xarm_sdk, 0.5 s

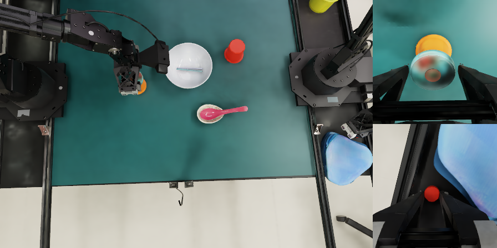R -190 -563 18, -33 -10 -94, -29 96 0, 19. L 9 139 67, -2 0 -100, -100 -4 2, 67. Camera -276 -12 764, 19 -1 -98, -5 -100 0
right.set_servo_cartesian([-190.2, -562.9, 18.3, -179.9, -20.2, -163.0])
right.set_gripper_position(241)
left.set_servo_cartesian([8.7, 138.9, 66.7, 179.1, 0.2, -87.6])
left.set_gripper_position(839)

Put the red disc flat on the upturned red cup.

right.set_servo_cartesian([-191.1, -529.8, 76.9, -179.7, -19.4, -172.1])
right.set_gripper_position(45)
left.set_servo_cartesian([8.1, 174.7, 139.7, 179.1, -0.4, -87.5])
left.set_gripper_position(850)
